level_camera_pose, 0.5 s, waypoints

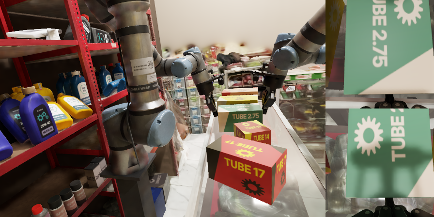R 406 320 826, -26 96 7, 28 0 96, 0. L 207 322 883, 26 96 -7, -27 0 -96, 0. Camera 405, -4 28 96, 99 15 0
R601580456474596507528500596000 L552580471526596493473500404000

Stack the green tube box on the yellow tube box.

R601573458473596508528500596000 L553573472527596492472500404000
